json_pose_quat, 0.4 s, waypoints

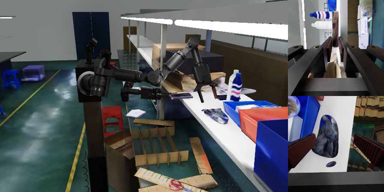R 682 -555 620, 21 -42 -88, -97 -18 -15, 85. L 529 -179 530, 94 -35 -3, -3 1 -100, 15. Camera 125 -1705 1094, 13 93 -34, 99 -14 0
{"right": {"position": [0.682, -0.555, 0.620], "rotation": [0.091, 0.734, -0.635, 0.224], "gripper": 0.085}, "left": {"position": [0.529, -0.179, 0.530], "rotation": [0.399, -0.410, 0.589, -0.571], "gripper": 0.015}}

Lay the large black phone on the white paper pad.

{"right": {"gripper": 0.086}, "left": {"position": [0.437, -0.174, 0.525], "rotation": [0.387, -0.400, 0.595, -0.579], "gripper": 0.000}}
